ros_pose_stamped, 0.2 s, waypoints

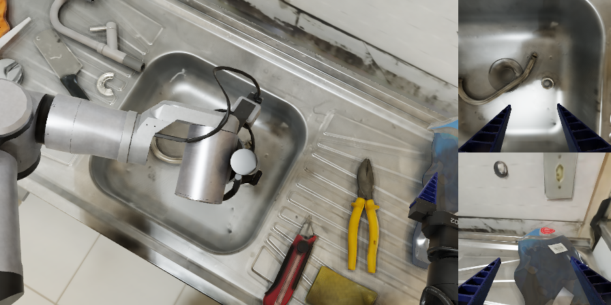R 533 -217 225, 95 15 -28, 15 -99 -4, 103. L 404 165 130, 30 1 -95, 0 -100 -1, 68. Camera 185 45 1029, 25 14 -96, 49 -87 0
right_pose: {position: {x: 0.5332, y: -0.2166, z: 0.2253}, orientation: {x: -0.798, y: -0.048, z: -0.597, w: 0.060}}
right_gripper: {position: 0.1034}
left_pose: {position: {x: 0.4039, y: 0.1645, z: 0.1297}, orientation: {x: -0.988, y: -0.002, z: -0.154, w: 0.005}}
left_gripper: {position: 0.0682}

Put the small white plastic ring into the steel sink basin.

left_pose: {position: {x: 0.3955, y: 0.1752, z: 0.1574}, orientation: {x: -0.988, y: 0.002, z: -0.155, w: 0.000}}
left_gripper: {position: 0.0802}
